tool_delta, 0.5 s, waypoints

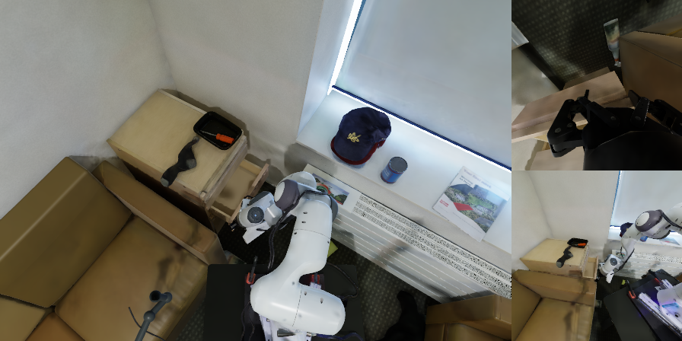R -95 1612 534, -26 94 23, -79 -7 -60, 89. Camera 1365, 0 89 46, 100 0 0

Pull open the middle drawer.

R519456479509500502501
